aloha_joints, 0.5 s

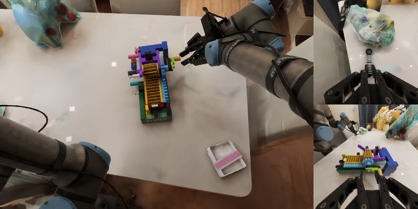R joints -67 -124 -90 -46 142 -78, 604 38 156, -21 79 -58, 97 25 0, 40. L joints -6 -111 -143 17 83 11, 221 766 19, 20 53 -82, 94 -34 0, 18. Camera 84 12 758, 45 15 -88, 16 -98 -8
[-0.112, -1.935, -2.498, 0.295, 1.455, 0.194, 0.20, -1.168, -2.161, -1.578, -0.812, 2.485, -1.365, 0.46]

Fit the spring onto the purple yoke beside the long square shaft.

[-0.111, -1.847, -2.491, 0.201, 1.455, 0.194, 0.00, -1.168, -2.161, -1.578, -0.812, 2.485, -1.365, 0.46]
